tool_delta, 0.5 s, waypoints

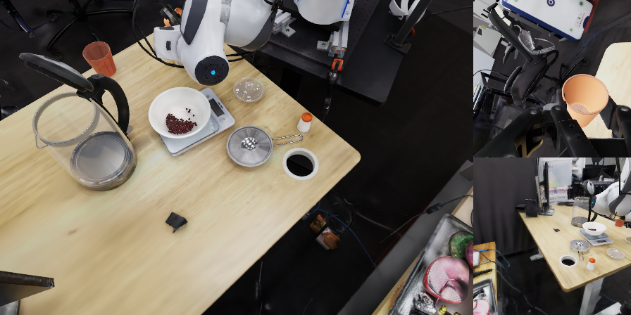R -168 573 716, -35 33 88, 56 83 -9, 38. Camera 715, 0 89 45, 100 0 0

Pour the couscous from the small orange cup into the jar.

R529511446498493457462
